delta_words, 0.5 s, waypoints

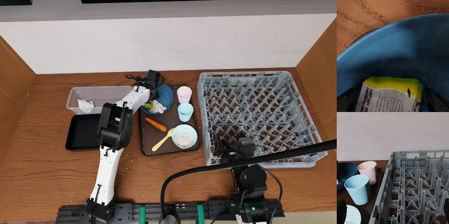R 225 649 263, -12 8 99, 99 7 12, 91. L -127 818 571, -19 85 49, 93 0 36, 63. Camera 849, -1 87 50, 100 1 0

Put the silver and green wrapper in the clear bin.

R right 0 tipaway 0 L left 3 up 1 away 2 tipaway 4 cw 4 tipleft 2 close 1
